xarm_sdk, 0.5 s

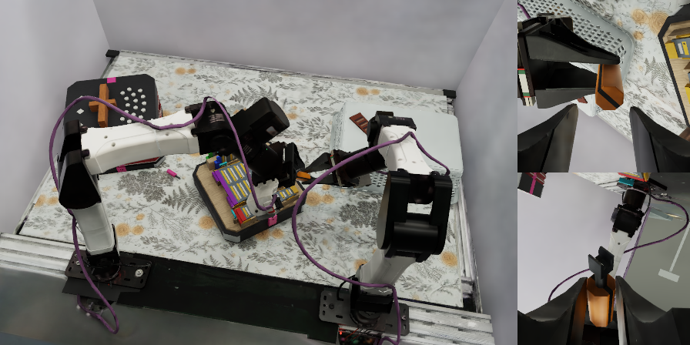R 227 -136 189, -9 78 -62, -89 -35 -31, 20. L 205 -101 240, 8 -62 -78, -10 78 -62, 39. Camera -328 -114 988, 56 9 -82, 17 -98 1
right.set_servo_cartesian([227.0, -135.7, 189.3, -153.3, 46.5, -48.6])
right.set_gripper_position(185)
left.set_servo_cartesian([204.7, -100.8, 239.9, -141.6, 0.0, -172.6])
left.set_gripper_position(359)

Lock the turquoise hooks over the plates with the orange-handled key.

right.set_servo_cartesian([227.0, -135.8, 188.9, -153.4, 46.5, -48.7])
right.set_gripper_position(0)
left.set_servo_cartesian([208.0, -111.9, 220.4, -141.9, 0.3, -172.3])
left.set_gripper_position(369)
